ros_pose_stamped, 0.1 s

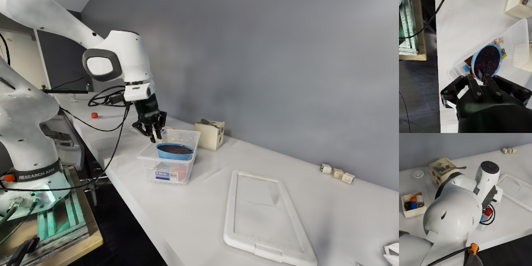R 334 -246 157, 23 2 -97, 96 13 23, 26. Camera 63 -749 370, 67 67 -32, 71 -70 5
pose: {position: {x: 0.3342, y: -0.2457, z: 0.1574}, orientation: {x: 0.655, y: 0.747, z: 0.085, w: 0.079}}
gripper: {position: 0.0257}

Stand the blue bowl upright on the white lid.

pose: {position: {x: 0.3355, y: -0.2470, z: 0.1539}, orientation: {x: 0.655, y: 0.746, z: 0.085, w: 0.077}}
gripper: {position: 0.0260}
